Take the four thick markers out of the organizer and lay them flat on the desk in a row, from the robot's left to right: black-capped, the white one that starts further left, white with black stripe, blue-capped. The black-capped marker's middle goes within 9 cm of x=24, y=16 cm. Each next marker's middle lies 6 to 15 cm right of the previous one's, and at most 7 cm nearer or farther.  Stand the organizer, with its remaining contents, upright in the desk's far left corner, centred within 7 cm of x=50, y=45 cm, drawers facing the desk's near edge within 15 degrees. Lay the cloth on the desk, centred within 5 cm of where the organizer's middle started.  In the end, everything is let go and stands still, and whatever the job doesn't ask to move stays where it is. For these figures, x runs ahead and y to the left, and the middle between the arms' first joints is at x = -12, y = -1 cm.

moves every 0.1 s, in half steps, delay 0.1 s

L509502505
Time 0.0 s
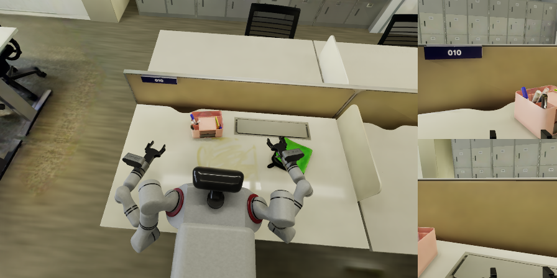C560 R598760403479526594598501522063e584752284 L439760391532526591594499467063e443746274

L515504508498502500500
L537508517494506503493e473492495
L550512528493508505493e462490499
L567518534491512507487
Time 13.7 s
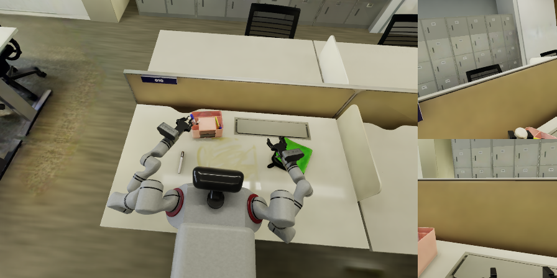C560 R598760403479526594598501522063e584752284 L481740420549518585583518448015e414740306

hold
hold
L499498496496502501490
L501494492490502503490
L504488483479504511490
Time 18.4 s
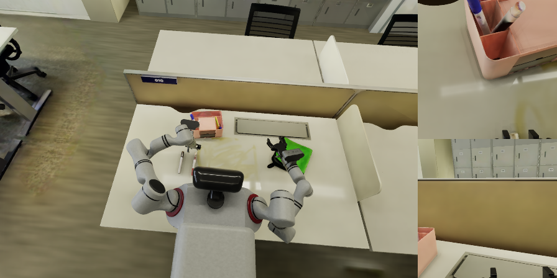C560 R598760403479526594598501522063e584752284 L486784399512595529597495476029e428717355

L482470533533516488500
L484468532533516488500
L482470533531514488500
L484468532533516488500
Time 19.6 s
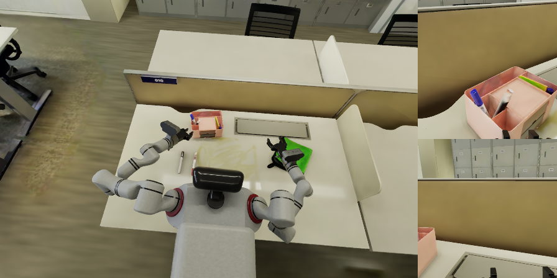C560 R598760403479526594598501522063e584752284 L479766416548555568582499443029e401721321

hold
hold
L505500505504502501500
L507498511510504503500
L517498522519508504500
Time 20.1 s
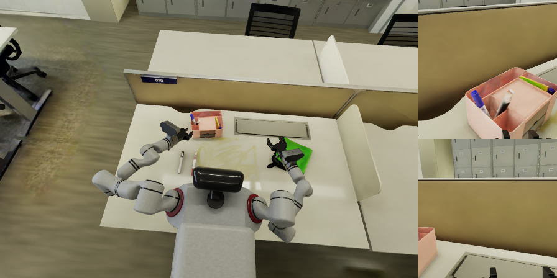C560 R598760403479526594598501522063e584752284 L479766417548554569581502442029e402722321

L522498531527510507500
L527498535531512508500
L529496535531512508500
L531498538529512506500
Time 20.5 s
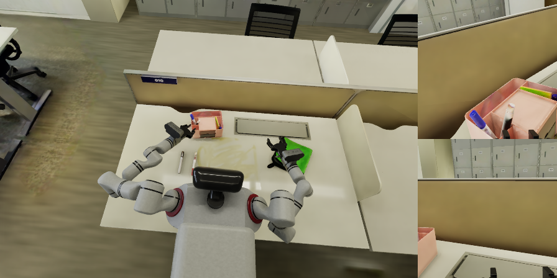C560 R598760403479526594598501522063e584752284 L483766423551542575576519438029e405727321

L536498542529512506500
L536504542519508504500
L535510538508504501500
L528508529
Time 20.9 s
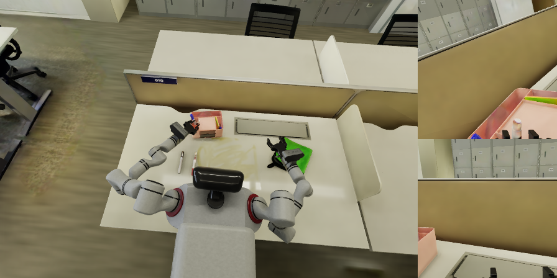C560 R598760403479526594598501522063e584752284 L489768432554532578571533437029e410731326

L521506520
L511502511500500498470
L506498503500500498470
L504498499500500500484
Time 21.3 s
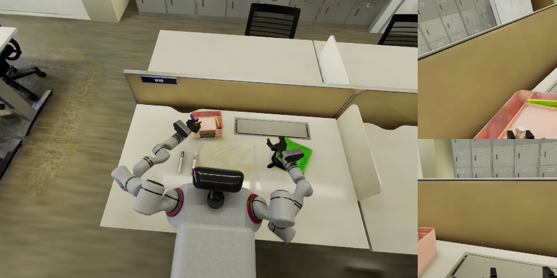C560 R598760403479526594598501522063e584752284 L492769435554532578570533437014e414733330

L502498500500500500489
L502498500500500498489
L500498500500500500489
L504490499
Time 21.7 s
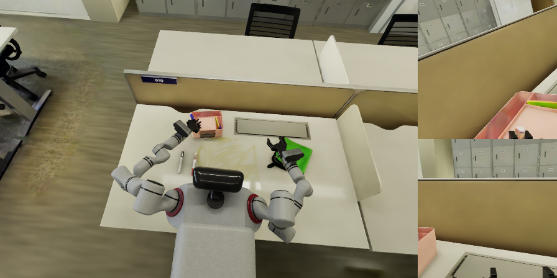C560 R598760403479526594598501522063e584752284 L493769435555531578570533437012e414733330

L506480497
L513458494
L517444492
L525422487
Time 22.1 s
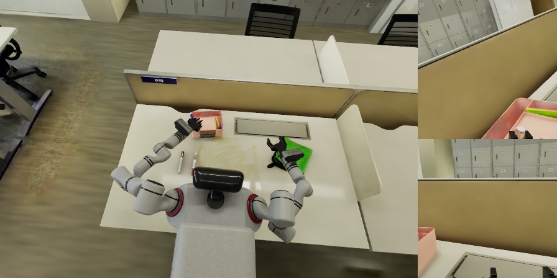C560 R598760403479526594598501522063e584752284 L495763434555532578570533437012e414733330

L528410484
L526414487e514502516
L521428489e516502518
L517454492
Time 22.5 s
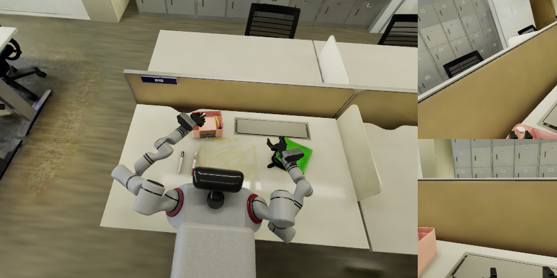C560 R598760403479526594598501522063e584752284 L500745432554531578570534437012e415732332

L513468494
L504488498
L502494500
hold
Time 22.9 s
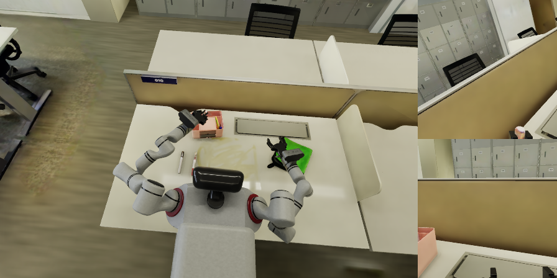C560 R598760403479526594598501522063e584752284 L502740430555531578570533437012e417731335

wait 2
L499502496496498501490
L501502490490498501490
L503504479480496503490
L504506471471492506490
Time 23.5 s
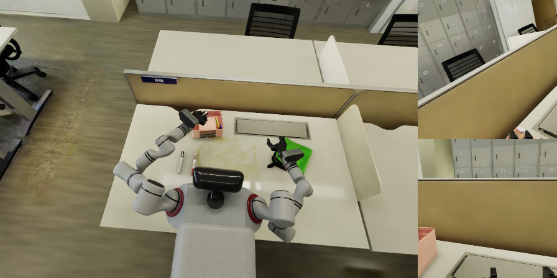C560 R598760403479526594598501522063e584752284 L502741429553537576571529436012e417730338

L506506467467492508490
L508504467467492508490
L506506465467490508490
L508508465467490508490
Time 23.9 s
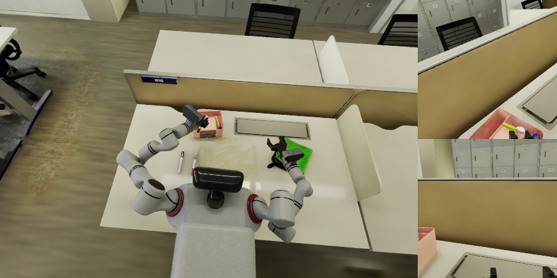C560 R598760403479526594598501522063e584752284 L503742422546557568575516436012e422722349

L506514465467490508490
L505518463467488508490
L505526461467486508490e553478534
L509532459469486508490e556488527
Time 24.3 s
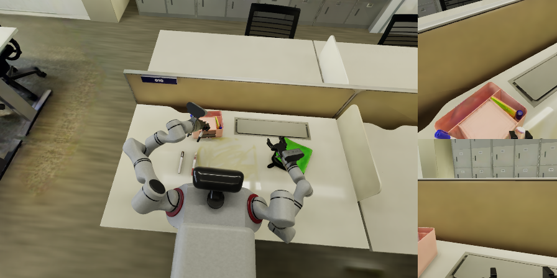C560 R598760403479526594598501522063e584752284 L503746415536575555581504441012e430713358

L510548454469482508490
L508556455471480510490
L508568453473480510490
L508574455475478509490
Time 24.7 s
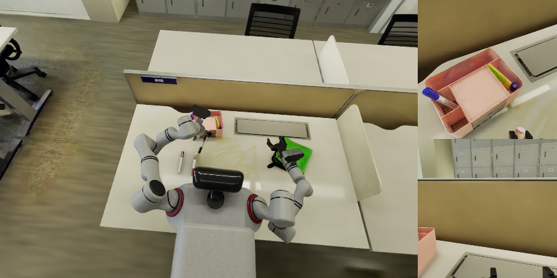C560 R598760403479526594598501522063e584752284 L505757406524588541589497454012e441713362

L508582453475476511490
L508582451475474511490
L508582451475476511490
L508582453475476511490
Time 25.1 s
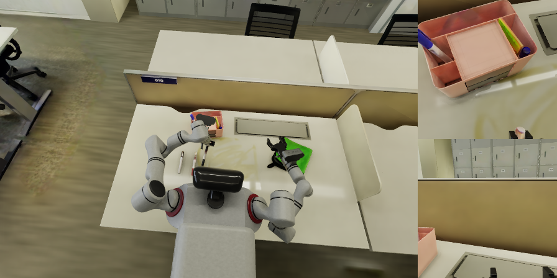C560 R598760403479526594598501522063e584752284 L506774396511596527596497473012e451717361

L506580467477478509490
L507574479479482507490
L505564493482488504490
L506556501486492502490
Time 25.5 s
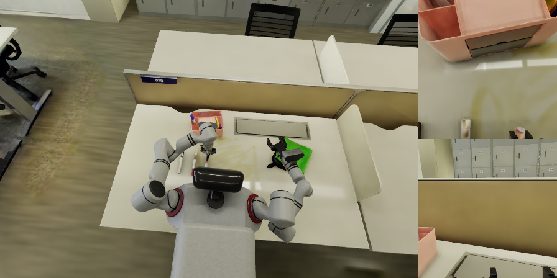C560 R598760403479526594598501522063e584752284 L507790390501599512599500488012e459721359

L502540502492494501490
L504524501
L504514501500502498519
L502506500500500498519
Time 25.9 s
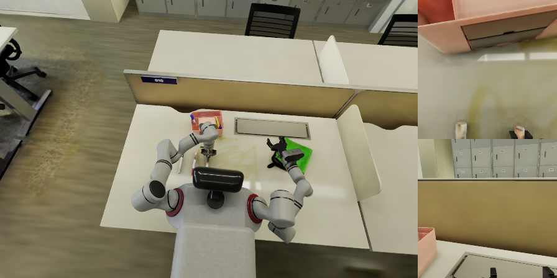C560 R598760403479526594598501522063e584752284 L507797391500600507600500491013e461722359

L500502500500500500515e495492505
Le497492506
hold
hold
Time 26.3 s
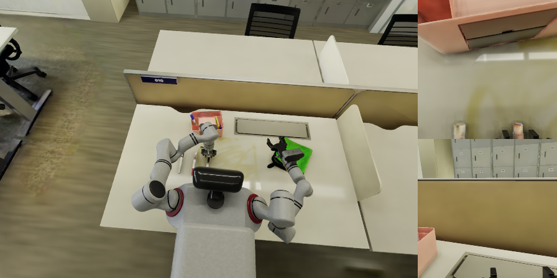C560 R598760403479526594598501522063e584752284 L507797391501600507600500491029e461721359

hold
hold
L500492500502500500500
L500480502504502499500
L491460511514506496500
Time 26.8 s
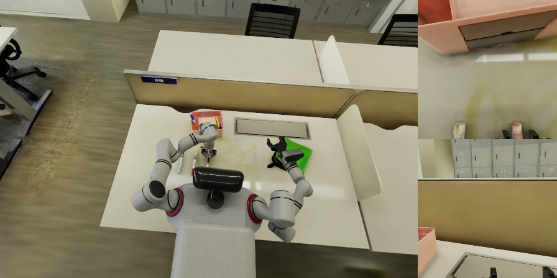C560 R598760403479526594598501522063e584752284 L507796391501600508600500491030e460721359

L484444520521506493500
L462452535528508494500
L448460547533512494500
L438468550535510491500
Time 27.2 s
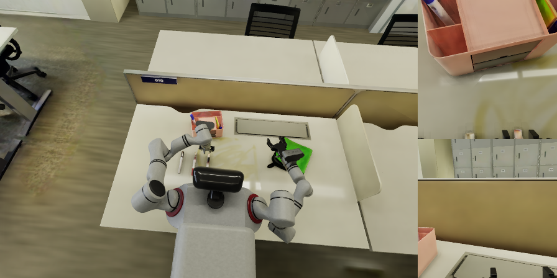C560 R598760403479526594598501522063e584752284 L503786396507597524599497484030e450722359

L438470552535510489500
L438472550533512492500
L438470550533510492500
L440470550535510491500
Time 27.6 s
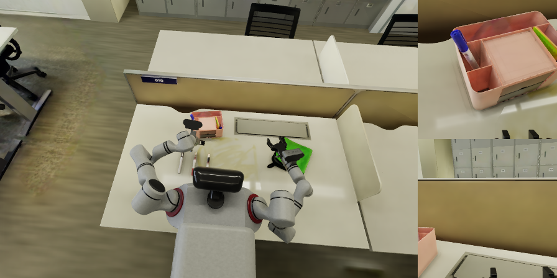C560 R598760403479526594598501522063e584752284 L492779407517587547596495473030e430725351

L440470550535510489500
L440470550535510489500
L438470550535510489500
L443472544531510492500
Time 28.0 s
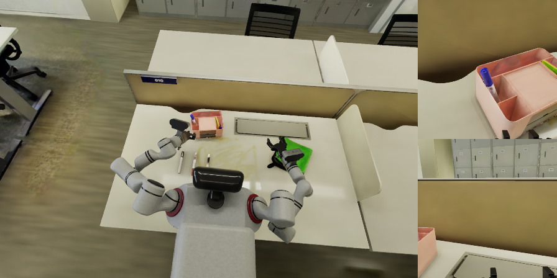C560 R598760403479526594598501522063e584752284 L480772418528570566593497463030e413727336

L447476539527508492500
L465484527519506493500e480502452
L478490515511502495500e490504471
L495494505
